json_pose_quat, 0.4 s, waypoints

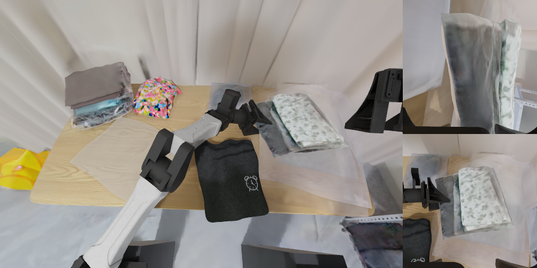R 303 -291 302, 65 1 -76, 0 -100 0, 73. L 479 -192 41, 18 -93 -33, 7 -32 94, 62. Camera 98 46 571, 54 2 -84, 4 -100 0
{"right": {"position": [0.303, -0.291, 0.302], "rotation": [0.003, -0.938, -0.001, -0.346], "gripper": 0.073}, "left": {"position": [0.479, -0.192, 0.041], "rotation": [0.578, 0.811, 0.082, 0.050], "gripper": 0.062}}

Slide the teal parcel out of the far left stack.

{"left": {"position": [0.480, -0.171, 0.067], "rotation": [0.594, 0.800, 0.066, 0.058]}}
